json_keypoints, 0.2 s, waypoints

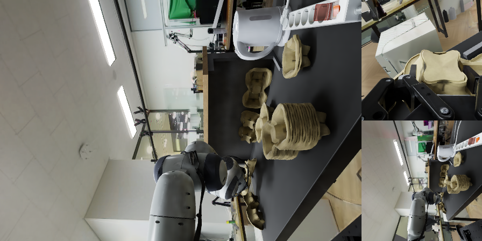R 608 501 93, 24 91 -33, 86 -36 -37, 66. Camera -30 -588 298, 73 68 11, 7 9 -99
{"arm": {"points": [578.4, 391.3, 132.2, 570.9, 516.4, 108.8, 644.5, 485.3, 76.9]}}

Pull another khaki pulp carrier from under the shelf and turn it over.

{"arm": {"points": [583.4, 393.8, 127.8, 592.1, 512.2, 99.1, 631.3, 496.4, 82.1]}}
